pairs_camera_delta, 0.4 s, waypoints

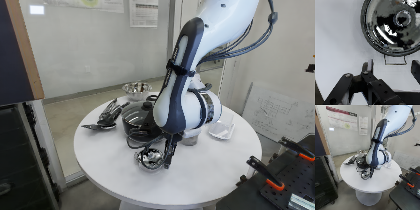R 38 207 662, -13 88 45, 21 -42 89, 58. Camera 518, 3 -89 -45

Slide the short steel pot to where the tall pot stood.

position x=-5 y=+8 z=+8 rotation rx=+0.5 ry=-0.2 rz=+0.5 grip=-44
